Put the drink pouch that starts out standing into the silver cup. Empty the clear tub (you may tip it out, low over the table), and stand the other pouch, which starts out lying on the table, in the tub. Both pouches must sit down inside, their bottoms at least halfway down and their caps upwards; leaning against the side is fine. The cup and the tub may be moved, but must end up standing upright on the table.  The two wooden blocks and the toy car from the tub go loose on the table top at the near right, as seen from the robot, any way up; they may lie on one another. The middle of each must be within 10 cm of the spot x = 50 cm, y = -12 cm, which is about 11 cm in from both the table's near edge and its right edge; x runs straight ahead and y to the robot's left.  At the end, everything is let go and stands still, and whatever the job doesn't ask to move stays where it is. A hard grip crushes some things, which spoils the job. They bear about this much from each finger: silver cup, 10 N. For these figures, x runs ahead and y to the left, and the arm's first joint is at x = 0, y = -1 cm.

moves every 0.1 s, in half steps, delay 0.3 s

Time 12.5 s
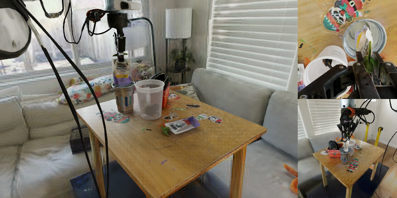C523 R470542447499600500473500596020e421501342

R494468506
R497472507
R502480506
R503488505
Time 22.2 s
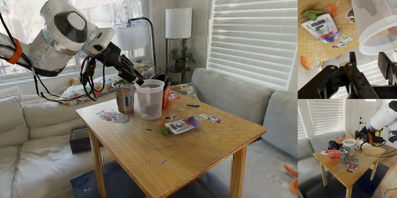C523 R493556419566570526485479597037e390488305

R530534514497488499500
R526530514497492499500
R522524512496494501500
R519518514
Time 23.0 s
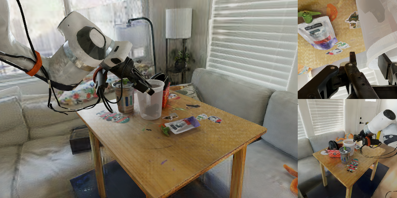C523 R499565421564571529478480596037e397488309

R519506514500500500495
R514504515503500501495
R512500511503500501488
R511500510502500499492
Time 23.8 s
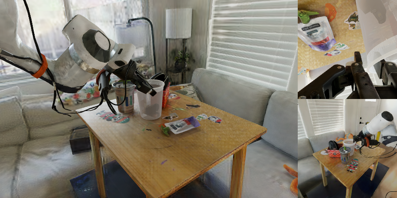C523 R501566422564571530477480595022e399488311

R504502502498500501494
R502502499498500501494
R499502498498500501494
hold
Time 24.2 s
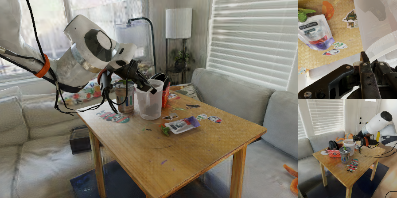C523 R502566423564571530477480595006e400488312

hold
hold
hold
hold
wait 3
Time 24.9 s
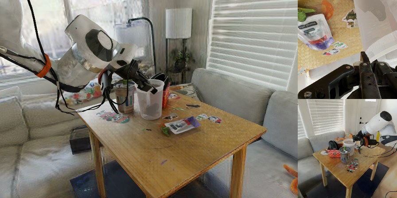C523 R503566423564571530478480595006e400488312

R498490497
R498476497
R500454488498502508494
R501434480498504516494
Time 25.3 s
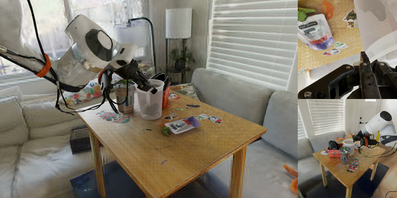C523 R503566423564571530478480595006e400488312

R501420466500504526494
R500418452500506533494
R495432437499506539494
R490448430497506543494
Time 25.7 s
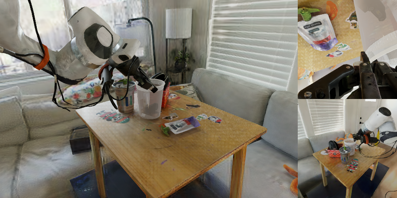C523 R503562421558577527481481596006e399488310

R484466427498508544494
R480480425499508546494
R477490424499510546494
R474498424499510546494
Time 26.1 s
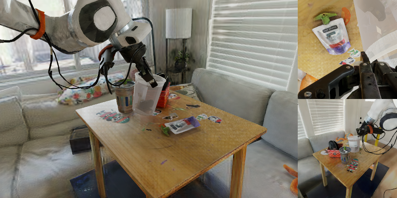C523 R502556410539590522489481598006e398488306

R473502422499510546494
R472506420499510546494
R474510419499512546494
R475512418498514544494
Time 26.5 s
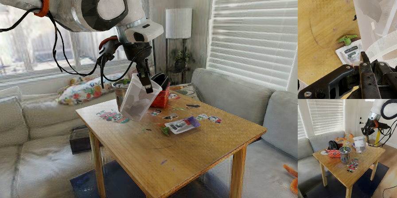C523 R497558397515597518498482598006e398488304

R478518419496514545494
R483522418496514545494
R486524421496514545494
R491524427497514543494
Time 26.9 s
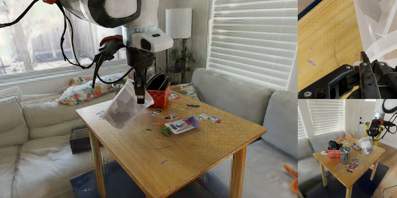C523 R489562384490598515506486599006e400488303

R498518446496512531494
R502514456496512527494
R505510463495512522494
R504508466497512521494
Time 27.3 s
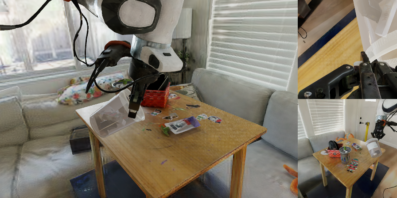C523 R484567373468594514512490599006e403488304

R508506468497512517494
R510504472499510513494
R514500477498510511494
R513500480498510508494
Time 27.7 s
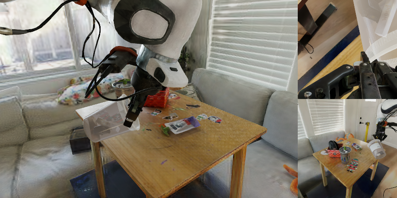C523 R482570368457589513515494599006e406488305

R515500479498510508494
R515500479498510508494
R515500479498510508494
R516498485498510504494
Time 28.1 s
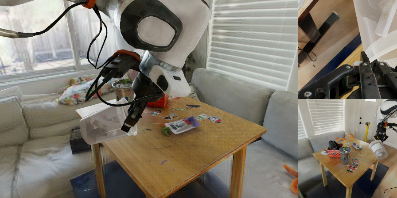C523 R480572365452587512517495598006e408488306

R520494490498508501494
R519492492498508501494
R518492495497508499494
R520492494497508499494
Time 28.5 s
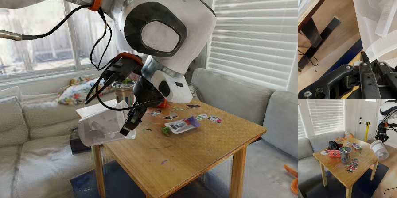C523 R480573363449585513517496598006e409489306

R520492494499508498494
R516494495497508499494
R511496498497506499494
R503498501
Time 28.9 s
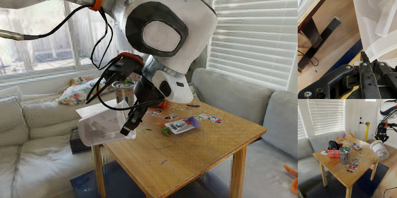C523 R481572363449585513518496598006e410489307

hold
R498500504
hold
hold
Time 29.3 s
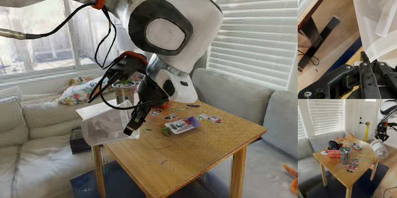C523 R482572362449585513520497598006e410489307

hold
hold
hold
hold
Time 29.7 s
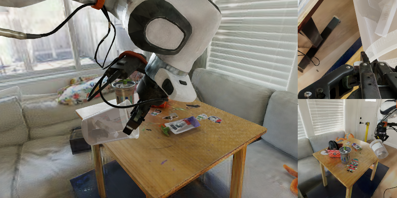C523 R482572363449585513521497598006e411489308

hold
R502508499501500509494
R506516498501500516494
R514530500502500529494
R524542501502500539494
R533548500503498548494
R540552500503496553494
R544546502503496556494
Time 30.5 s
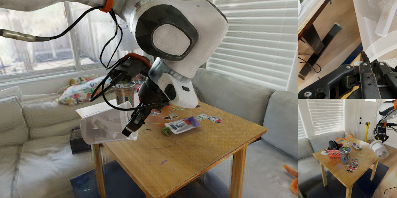C523 R481574363440579514523500597006e417491311

R547538503502496554494
R547526503502496554494
R547516503503496553494
R544510502503496548494
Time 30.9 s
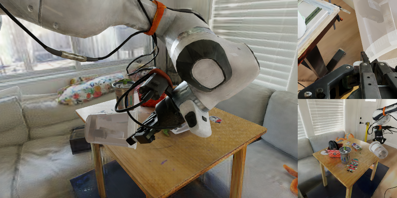C523 R484580362420559515523505597006e434500320

R544508502502496544494
R537506502501496535494
R533504503500496526494
R522502505498498516494
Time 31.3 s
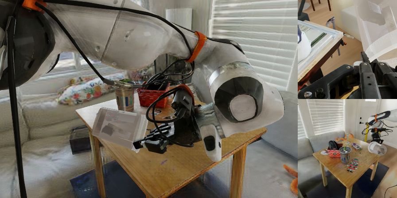C523 R488582362407535516520509597006e451513326

R514500507498498511494
R493496507496498505494
R476496506495500503494
R455484508494500499494
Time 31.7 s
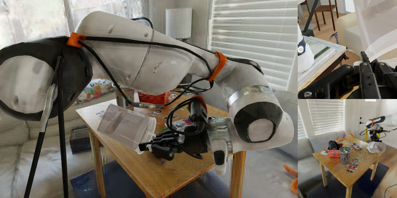C523 R491583362404522515518510598006e459522327

R437474505494502494494
R424442504495502482494
R421416504495502470494
R430410498494502466494
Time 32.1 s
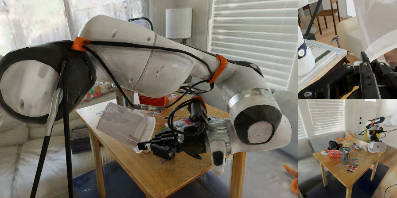C523 R488581362403519514516510598006e457520326

R438416493493502464494
R452452488494504473494
R465486487494504483494
R476514489493504490494
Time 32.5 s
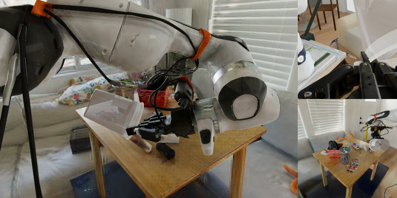C523 R481567364405529514517508598006e448510325

R482528490493502493494
R486528493491502494494
R488524493493500493494
R490514495494500494494
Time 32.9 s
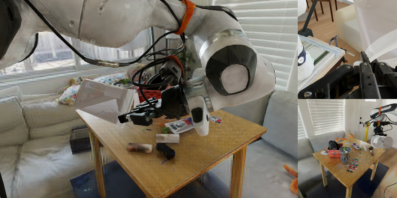C523 R478563364407534515519507598006e441503322

R490504495
R493498497
R496496498
hold
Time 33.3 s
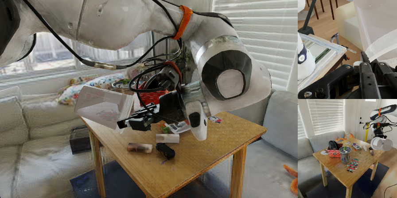C523 R477566363408536514519510598006e440503322

hold
R503502501
R504504502
R504502502
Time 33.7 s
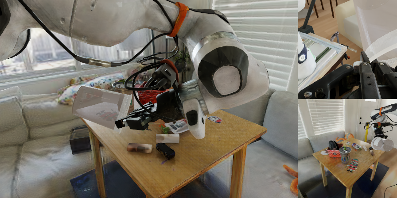C523 R476565363408538514519509598006e438501322

R504502502
R504502502
R504502502
R504502502
R511494502500500493494
R516484502502498484494
R530468502502498470494
R542452502502498456494
R555440500503496446494
R564432499503496443494
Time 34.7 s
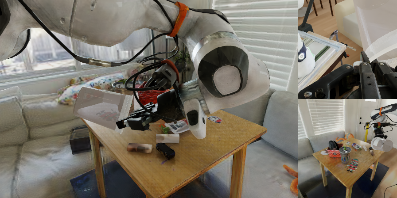C523 R478566363410541515520509598006e437501321

R571434499502496441494
R579442501503496443494
R587448501502496444494
R589454501502494444494
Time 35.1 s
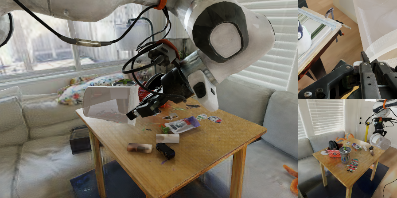C523 R487558364425564514521502598006e432497319

R594456501502494444494
R594456501502492444494
R591458500503492446494
R589460501503492446494
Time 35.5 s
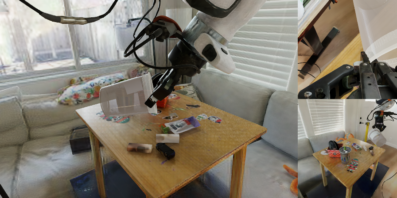C523 R501551364446583515521496598006e427495317

R587464501503492446494
R584466500502490444494
R577474500502490444494
R568480498501490447494
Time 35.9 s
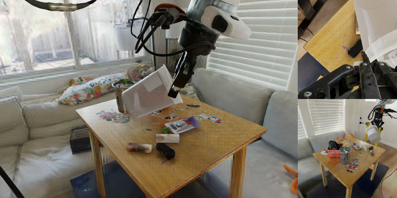C523 R516546365472595515519490598006e424493316

R556492497501490447494
R548498497501490447494
R536510496501490447494
R526518495499490448494
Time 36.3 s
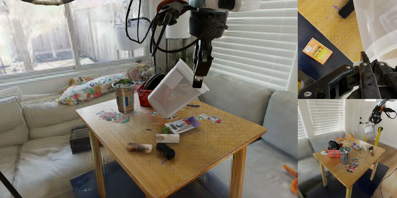C523 R531541366501599515514485598006e419491313

R511532495499492448494
R499542496501492450494
R482556495502494448494
R472566494502494448494
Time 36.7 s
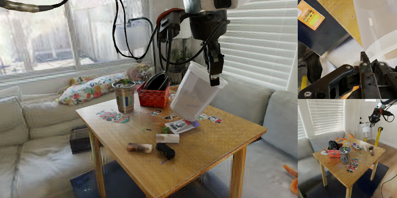C523 R541542367529594516507482598006e411489309

R460576493502496451494
R455578489500496457494
R457564485501496468494
R463554484500498478494
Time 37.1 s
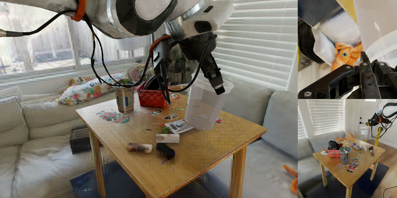C523 R543549369554582517500480598006e403488304

R471540481500498486494
R479532483498500489494
R485528484497500492494
R487524484497500492494
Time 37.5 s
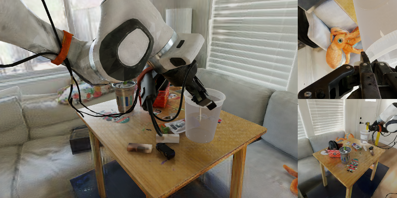C523 R539559369565574519496479598006e399488302

R490522485
R493522486
R494522487
R497520488
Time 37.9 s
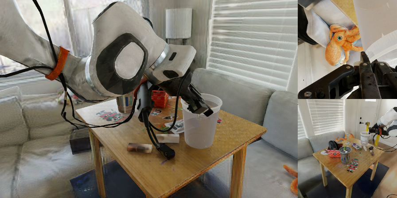C523 R538563368567571519494479598006e398488302

R498516489
R501512490
R501508490
R501508490
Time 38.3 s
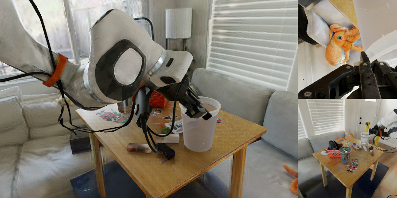C523 R537565368568571519494479598006e398488303

R501508490
R501508490
R502506492498500501534
R501504494498500501534
R501502497500500500533
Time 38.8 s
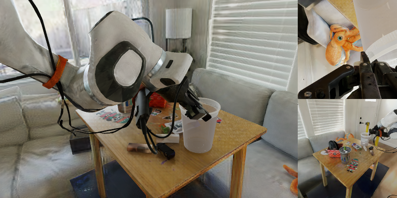C523 R537565367568571519494480598006e398488303

R500502500500500500524
R500502500500500500515
R500502500500500500506
hold
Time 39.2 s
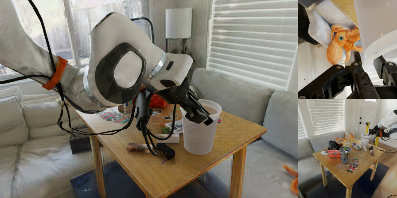C523 R537566367568571518495480598034e398488303

hold
R486486497
R472470494
R446442490498498501500
R419420489497496502500
R400418501492490503500
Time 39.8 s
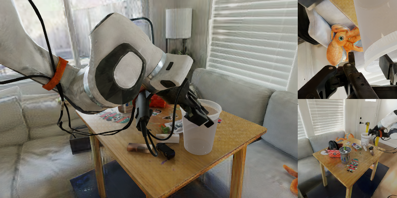C523 R537565367568571518495480598040e396488302

R392426513491486504500
R403450516492486505500
R410484530492482505514
R416510543490480507514
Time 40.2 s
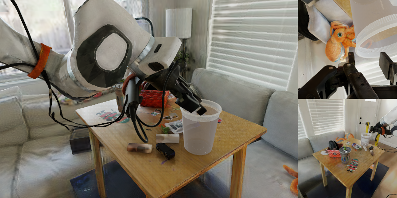C523 R528554368569570518491483598040e388488298

R424526547490482507512
R430540553491482508513
R434550553490482507511
R438554552490484507509
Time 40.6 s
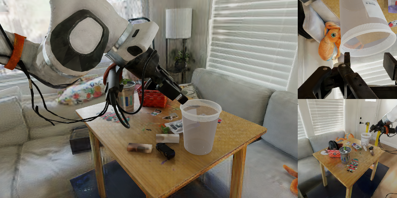C523 R517552374567571521483487598055e381489294

R444560553489484505507
R451564556491484504507
R456566557492484503505
R465566552492484503500
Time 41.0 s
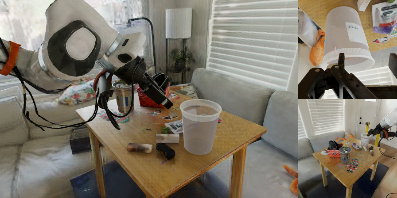C523 R509560382564574522476492597066e381489295

R472560545494486502500
R479552538494490502500
R486542530496492501500
R492532524497494499500
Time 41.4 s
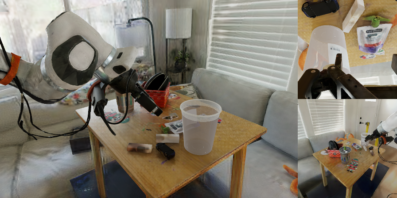C523 R502570390561575524467496594072e383489298

R495524518
R497520514497496499500
R498516511
R498514511
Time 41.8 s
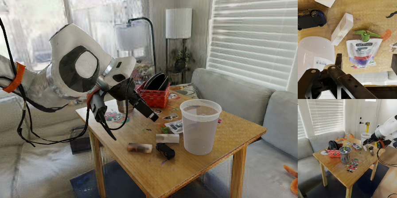C523 R500576394560576525463498593072e386488301

R499514510500498500500
R499514510500496500500
R501510509
R502506506
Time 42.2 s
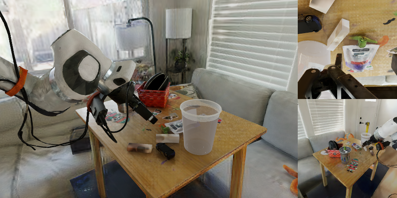C523 R499579395559577525462500592072e388488303

hold
R501496502
R503494501
R503494501
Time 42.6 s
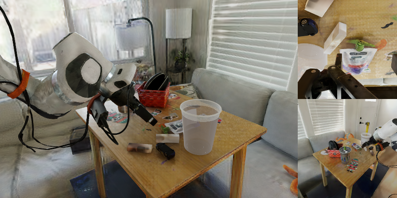C523 R499581396558577526460500592072e389488304

R503494501
R503496501
R503496501
R503496501
R501496502
R501496502
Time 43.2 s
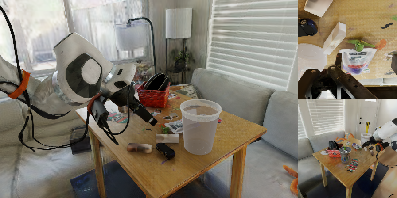C523 R499581396559577526460500592072e389488304

R501496502
hold
hold
hold
hold
